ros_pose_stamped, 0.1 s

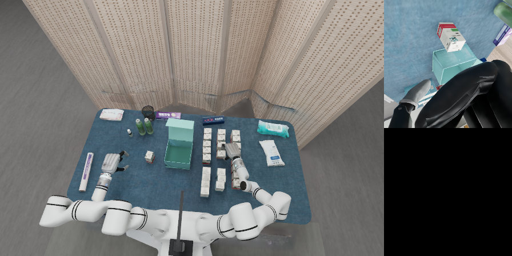R 457 -210 88, 3 60 -80, 96 20 19, 38, tips -21 96 124, -32 133 135, -30 88 80, -45 93 66, -61 88 57. L 314 354 214, 40 -59 -70, 90 11 42, 50, tips -4 85 133, 11 131 144, 18 90 83, 33 90 74, 51 91 69. Camera -86 -44 1317, 50 4 -86, 7 -100 0
right_pose: {position: {x: 0.4569, y: -0.2096, z: 0.0876}, orientation: {x: -0.576, y: -0.753, z: -0.264, w: 0.180}}
right_gripper: {position: 0.0383}
right_thumb: {thumb_x: -0.0206, thumb_y: 0.0963, thumb_z: 0.1236}
right_index: {index_x: -0.0316, index_y: 0.1328, index_z: 0.1346}
right_middle: {middle_x: -0.0297, middle_y: 0.0876, middle_z: 0.0795}
right_ring: {ring_x: -0.0455, ring_y: 0.0927, ring_z: 0.0661}
right_little: {little_x: -0.0606, little_y: 0.0878, little_z: 0.0572}
left_pose: {position: {x: 0.3141, y: 0.3539, z: 0.2135}, orientation: {x: 0.664, y: 0.640, z: -0.065, w: 0.382}}
left_gripper: {position: 0.0497}
left_thumb: {thumb_x: -0.0045, thumb_y: 0.0849, thumb_z: 0.1327}
left_index: {index_x: 0.0113, index_y: 0.1313, index_z: 0.1441}
left_middle: {middle_x: 0.0181, middle_y: 0.0901, middle_z: 0.0833}
left_ring: {ring_x: 0.0330, ring_y: 0.0898, ring_z: 0.0737}
left_little: {little_x: 0.0512, little_y: 0.0909, little_z: 0.0692}

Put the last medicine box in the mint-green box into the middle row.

right_pose: {position: {x: 0.4571, y: -0.2099, z: 0.0843}, orientation: {x: -0.575, y: -0.753, z: -0.263, w: 0.180}}
right_gripper: {position: 0.0573}
right_thumb: {thumb_x: -0.0218, thumb_y: 0.0927, thumb_z: 0.1271}
right_index: {index_x: -0.0316, index_y: 0.1376, index_z: 0.1352}
left_pose: {position: {x: 0.3142, y: 0.3539, z: 0.2135}, orientation: {x: 0.664, y: 0.640, z: -0.064, w: 0.381}}
left_gripper: {position: 0.0561}
left_thumb: {thumb_x: -0.0045, thumb_y: 0.0850, thumb_z: 0.1326}
left_index: {index_x: 0.0113, index_y: 0.1309, index_z: 0.1440}
left_middle: {middle_x: 0.0181, middle_y: 0.0901, middle_z: 0.0832}
left_ring: {ring_x: 0.0331, ring_y: 0.0898, ring_z: 0.0737}
